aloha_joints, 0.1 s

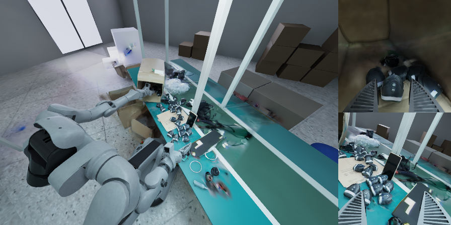R joints -156 5 4 -166 -21 -23 16, 356 -255 186, 92 1 -40, 14 -94 31, 119. L joints 42 19 25 -52 -32 29 22, 854 368 80, 83 26 -49, 21 -97 -16, 69. Camera -2 -358 871, 59 33 -73, 50 -87 1
[0.734, 0.336, 0.437, -0.903, -0.564, 0.505, 0.376, 0.57, -2.729, 0.090, 0.077, -2.903, -0.374, -0.406, 0.285, 0.99]

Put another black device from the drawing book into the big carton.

[0.795, 0.359, 0.412, -1.038, -0.591, 0.573, 0.423, 0.59, -2.729, 0.090, 0.077, -2.903, -0.374, -0.406, 0.285, 0.99]
